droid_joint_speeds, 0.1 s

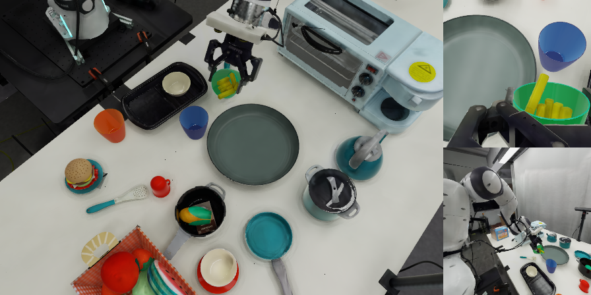R joints 23 20 -5 -123 -48 128 -48, 551 51 125, 14 -60 -79, -98 -21 -1, 78. Camera 910 -370 857, -30 34 -89, 75 66 0

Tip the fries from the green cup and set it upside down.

[0.01, -0.13, 0.06, -0.19, 0.23, -0.05, 0.21, 0.57]
